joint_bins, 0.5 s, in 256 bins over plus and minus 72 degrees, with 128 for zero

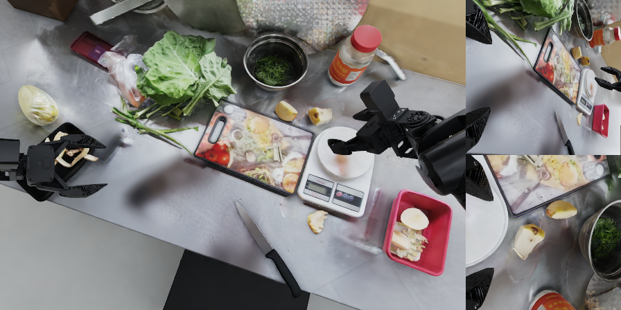R joints -74 -33 77 -79 -46 52 26, 607 -88 70, 33 40 -85, 87 -49 10, 92. L joints -17 103 -74 -86 62 -48 -44, 307 444 111, 41 -71 -57, -89 -44 -9, 88. Camera 234 96 771, 28 9 -95, 32 -95 0

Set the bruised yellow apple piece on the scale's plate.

129 138 128 141 131 121 127 254 128 128 128 128 128 128 128 243
